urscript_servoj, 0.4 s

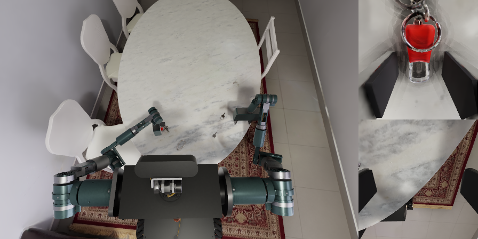R joints -70 73 100 -113 16 134 -3, 427 -425 145, 1 -2 -100, -2 -100 2, 80. L joints -114 -96 146 -86 -17 104 22, 441 125 16, 0 0 -100, -99 -16 0, 40. Camera -47 -39 1204, 43 1 -90, -1 -100 -2
servoj([-1.2300, 1.2681, 1.7503, -1.9652, 0.2852, 2.3333, -0.0583]) # right
rq_move(0) # right
servoj([-1.9897, -1.6711, 2.5421, -1.4928, -0.2925, 1.8076, 0.3892]) # left
rq_move(126) # left

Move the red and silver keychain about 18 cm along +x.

servoj([-2.0403, -1.6888, 2.5209, -1.5796, -0.3270, 1.9344, 0.3674]) # left
rq_move(2) # left
